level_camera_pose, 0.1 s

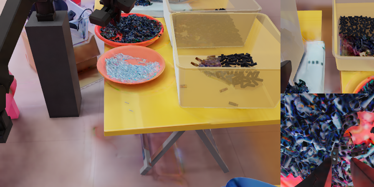R -84 444 931, 12 96 26, -49 29 -82, 17. L -23 194 1103, 78 62 7, 7 1 -100, 86. Camera 499, 0 64 77, 100 0 0
R479611483512596526451529418017 L494549526578562507507501400086

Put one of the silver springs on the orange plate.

R481608470513597522450526417018
